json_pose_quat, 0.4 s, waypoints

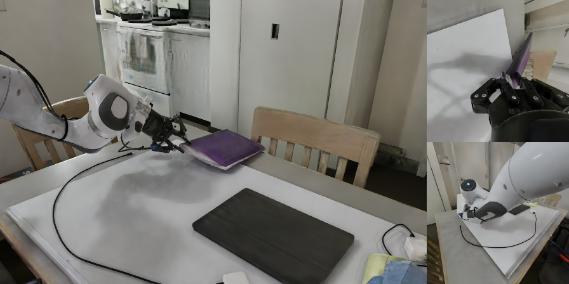R 755 292 53, 66 -32 -68, 61 -30 73, 33. Camera 71 -466 535, 67 61 -42, 68 -74 0
{"arm": {"position": [0.755, 0.292, 0.053], "rotation": [0.339, 0.778, 0.484, 0.214], "gripper": 0.033}}

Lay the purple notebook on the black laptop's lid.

{"arm": {"position": [0.755, 0.283, 0.103], "rotation": [0.345, 0.777, 0.482, 0.212], "gripper": 0.000}}
